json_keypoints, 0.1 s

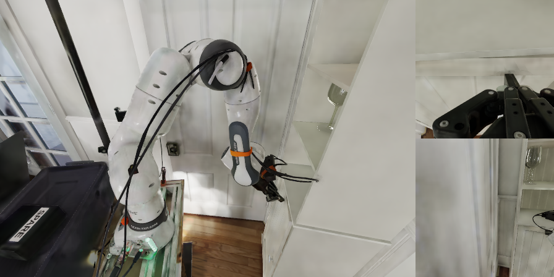R 537 113 -294, 72 -28 -64, -35 -94 1, 0. Camera 187 -360 355, 5 85 -53, 100 -8 -4
{"arm": {"points": [450.8, 146.5, -217.4, 540.7, 122.2, -293.8, 533.6, 103.5, -293.5]}}

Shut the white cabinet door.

{"arm": {"points": [462.4, 141.8, -219.0, 552.2, 121.6, -296.7, 545.6, 102.5, -296.7]}}
